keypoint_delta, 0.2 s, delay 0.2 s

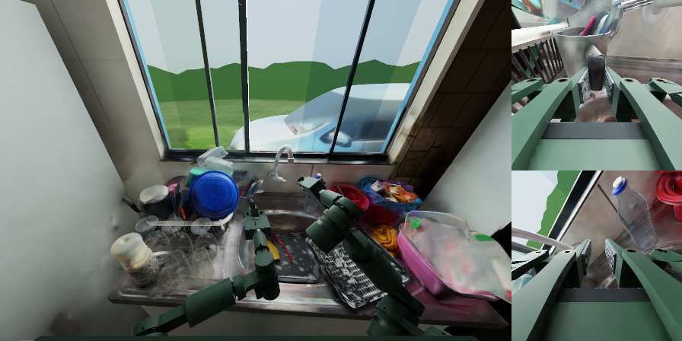R 196 416 555, -3 47 88, 64 68 -34, 24. L -16 562 564, -11 34 93, 99 0 12, 23. Base. Camera 631, 0 53 85, 100 0 0

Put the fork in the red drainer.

R479516494497506496487503498 L500500500495500500504500501 B500500500
